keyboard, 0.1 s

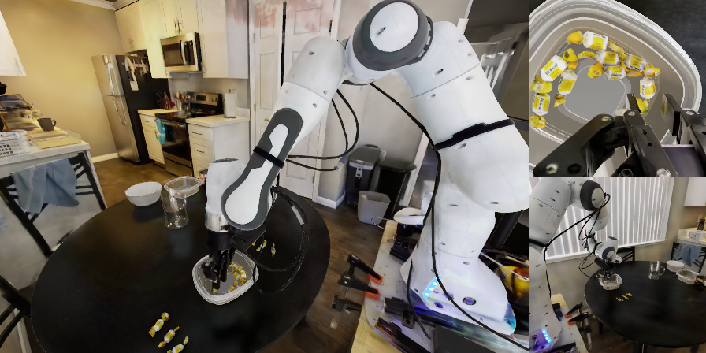R -127 517 433, -9 97 -21, -38 -23 -90, 28. Camera 578, 0 41 91, 100 0 0

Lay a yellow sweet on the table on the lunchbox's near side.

-
